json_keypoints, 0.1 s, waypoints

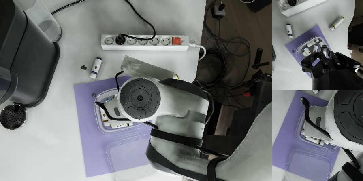R 558 -41 88, 2 -10 -99, -100 5 -3, 23. Camera 537 54 798, 6 -19 -98, -95 -31 0
{"arm": {"points": [555.0, -28.5, 207.5, 579.3, -42.0, 88.8, 536.2, -39.8, 87.6]}}

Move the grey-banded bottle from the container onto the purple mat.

{"arm": {"points": [518.7, -34.5, 225.1, 530.1, -41.4, 105.5, 510.6, -37.0, 105.0]}}
